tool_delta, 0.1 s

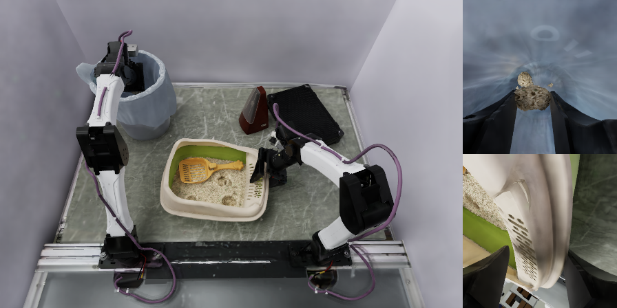R 119 860 408, -53 85 3, 85 53 -8, 60. L -345 775 756, -6 74 67, 100 1 8, 40. Camera 946, 2 86 52, 100 -2 0

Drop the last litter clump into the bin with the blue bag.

R500500500500500500460 L500500498500500500460
